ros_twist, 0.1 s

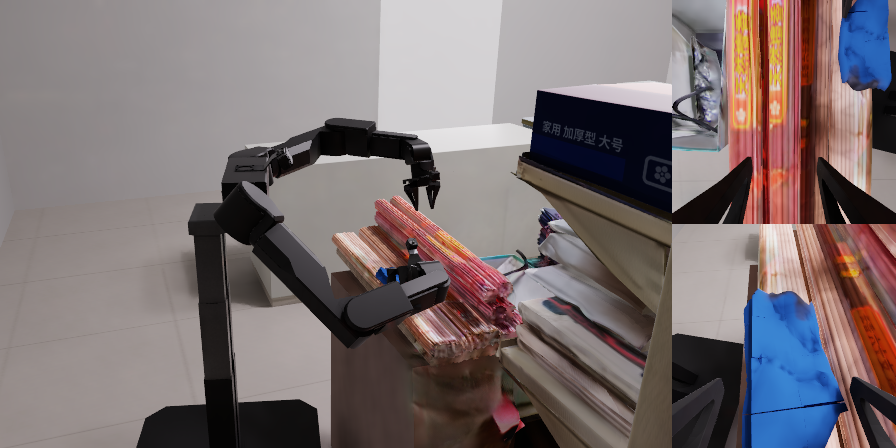R 545 -39 -243, -17 83 -53, 98 19 -2, 99. L 643 188 -96, 8 -33 -94, -97 -24 0, 50. Base. Camera 205 -1620 516, 8 94 -34, 100 -9 0

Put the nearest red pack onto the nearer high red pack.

right_twist: {linear: {x: 0.033, y: -0.148, z: 0.101}, angular: {x: -0.09, y: 0.01, z: -0.08}}
right_gripper: {position: 0.100}
left_twist: {linear: {x: 0.000, y: 0.000, z: 0.000}, angular: {x: 0.00, y: 0.00, z: 0.00}}
left_gripper: {position: 0.051}
cmd_vel: {linear: {x: 0.000, y: 0.000}, angular: {z: 0.00}}
